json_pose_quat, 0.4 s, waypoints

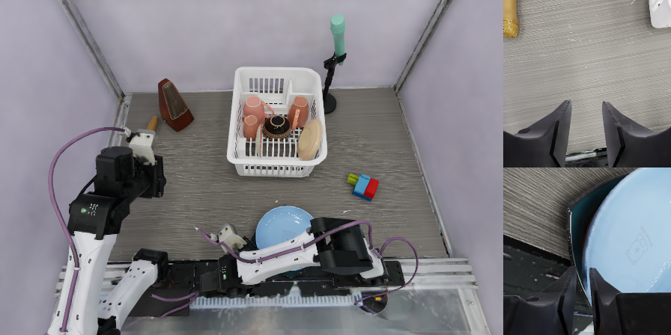R 51 10 58, 67 -11 -74, 45 -73 51, 15. L 197 272 267, 76 -12 -64, -16 -99 0, 33. Camera -176 16 958, 50 1 -87, -1 -100 -2
{"right": {"position": [0.051, 0.010, 0.058], "rotation": [0.179, 0.876, 0.319, 0.315], "gripper": 0.015}, "left": {"position": [0.197, 0.272, 0.267], "rotation": [0.034, 0.902, -0.075, 0.425], "gripper": 0.033}}

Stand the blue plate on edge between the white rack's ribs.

{"right": {"position": [0.056, 0.005, 0.047], "rotation": [0.197, 0.868, 0.321, 0.325], "gripper": 0.000}, "left": {"position": [0.197, 0.272, 0.266], "gripper": 0.032}}
